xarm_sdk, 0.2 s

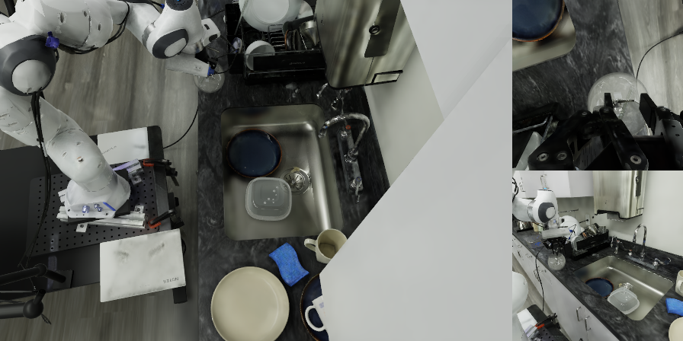R 390 300 159, 6 15 -99, -90 43 1, 36. Camera 394 -605 1152, 10 44 -89, 98 -20 1
arm.set_servo_cartesian([390.2, 299.7, 158.5, 179.6, 9.5, -115.5])
arm.set_gripper_position(347)

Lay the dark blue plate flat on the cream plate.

arm.set_servo_cartesian([385.3, 300.8, 157.4, 180.2, 10.6, -115.3])
arm.set_gripper_position(370)
